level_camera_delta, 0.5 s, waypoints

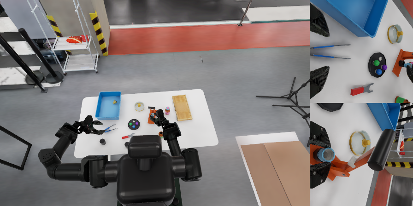R -11 1344 738, -45 55 70, 84 1 54, 29. L -419 1329 610, 63 71 33, 47 0 -88, 61. Camera 1405, 0 84 54, 100 -1 0

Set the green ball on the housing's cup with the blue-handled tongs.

R496511505500499499471 L500500500500500500501
